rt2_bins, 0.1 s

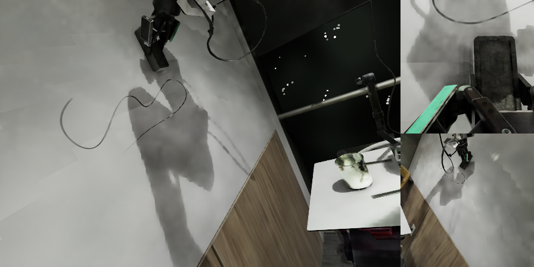R 660 56 596, 83 1 -55, 0 100 1, 50. Camera 239 607 434, 58 -79 -18, -77 -47 -44

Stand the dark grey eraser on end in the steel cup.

0 128 139 128 128 128 128 229
